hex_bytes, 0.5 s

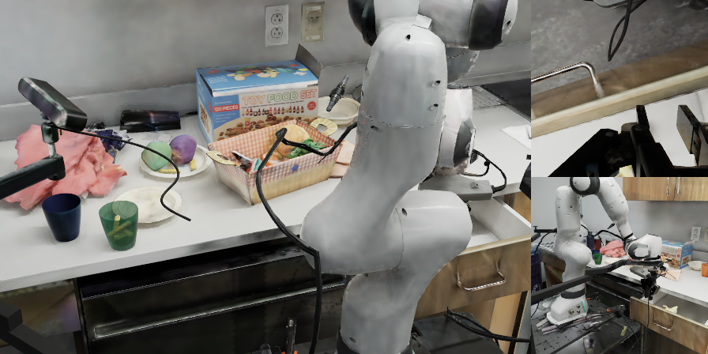R 352 824 1204, 2 100 -4, -100 2 -2, 30. Camera 1016, 0 49 87, 100 0 0

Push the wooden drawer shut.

9977C69F07F57F575BFF4
